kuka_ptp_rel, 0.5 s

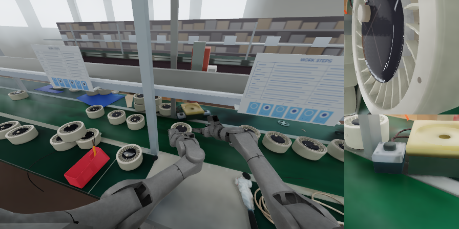R joints -56 -13 -5 -87 6 -38 20, 596 -170 74, 81 32 -49, 35 -93 -3, 116. L joints 46 -8 53 -68 74 68 -28, 535 38 73, 83 25 -49, -48 -13 -87, 25. Base. Camera -116 26 643, 84 0 -54, 0 -100 0

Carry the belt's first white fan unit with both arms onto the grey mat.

R: PTP_REL {A1 -14.07, A2 1.06, A3 4.13, A4 -19.52, A5 1.05, A6 -6.37, A7 -4.78}
R: GRIP(119.1)
L: PTP_REL {A1 9.55, A2 6.14, A3 1.82, A4 -15.86, A5 13.94, A6 -1.45, A7 -11.09}
L: GRIP(25.8)
